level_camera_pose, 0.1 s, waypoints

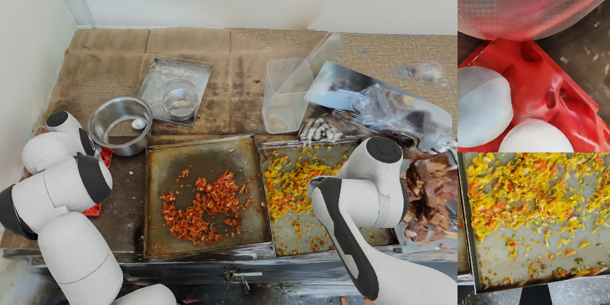R 299 844 316, -1 100 1, 100 1 -4, 78. L -537 1105 576, 1 100 1, 70 0 -71, 43. Camera 1164, -1 88 48, 100 1 0
R575711329499600501600501496078 L366776394501600501570500429043

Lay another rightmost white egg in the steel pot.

L366776393501600501570500429040
